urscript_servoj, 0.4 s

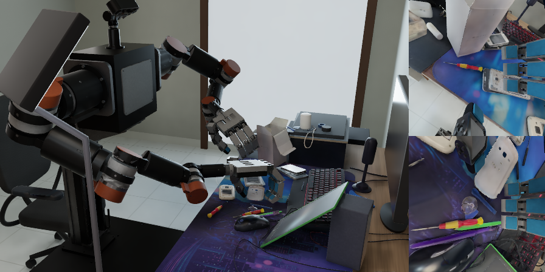R joints 155 -100 -26 31 -67 -30 -26, 563 -22 31, 10 -7 -99, -99 -6 -9, 49, tips -99 -58 141, -111 -128 142, -78 -136 136, -52 -152 133. L joints -142 -58 9 102 -131 34 -80, 417 217 91, 27 35 -90, 93 -34 14, 57, tips -101 59 139, -109 131 141, -82 147 140, -51 156 134. Camera 847 -1352 754, -32 88 -34, 94 34 0
servoj([2.7023, -1.7386, -0.4575, 0.5420, -1.1644, -0.5207, -0.4593]) # right
rq_move(166) # right
set_thumb([-0.099, -0.058, 0.141]) # right
set_index([-0.111, -0.128, 0.142]) # right
set_middle([-0.078, -0.136, 0.136]) # right
set_ring([-0.052, -0.152, 0.133]) # right
servoj([-2.4755, -1.0044, 0.1505, 1.7879, -2.2865, 0.5953, -1.4003]) # left
rq_move(154) # left
set_thumb([-0.101, 0.059, 0.139]) # left
set_index([-0.109, 0.131, 0.141]) # left
set_middle([-0.082, 0.147, 0.140]) # left
set_ring([-0.051, 0.156, 0.134]) # left

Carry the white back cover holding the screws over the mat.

servoj([2.6005, -1.6781, -0.2688, 0.7571, -0.9809, -0.6320, -0.8942]) # right
rq_move(168) # right
set_index([-0.111, -0.129, 0.142]) # right
set_middle([-0.079, -0.136, 0.136]) # right
rq_move(153) # left
set_thumb([-0.101, 0.060, 0.139]) # left
set_middle([-0.081, 0.146, 0.139]) # left
